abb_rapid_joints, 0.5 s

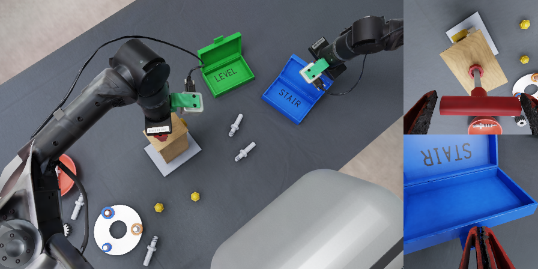R joints 24 96 -54 -24 -66 -43, 352 -467 129, 27 0 -96, 96 3 27, 0. L joints -52 177 -95 -10 91 41, 445 -5 282, -2 0 -100, -83 55 2, 79. Camera 222 61 919, 21 -17 -96, -63 -77 0
T_ROB_R: MoveAbsJ [24.4,96.3,-53.6,-24.2,-65.8,-42.9], vmax, fine, tool0;
T_ROB_R: g_MoveTo 0.0;
T_ROB_L: MoveAbsJ [-51.6,177.2,-94.9,-9.9,91.3,40.8], vmax, fine, tool0;
T_ROB_L: g_MoveTo 79.0;

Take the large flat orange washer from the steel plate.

T_ROB_L: MoveAbsJ [-56.2,177.7,-97.1,-14.2,92.2,42.3], vmax, fine, tool0;
T_ROB_L: g_MoveTo 80.3;
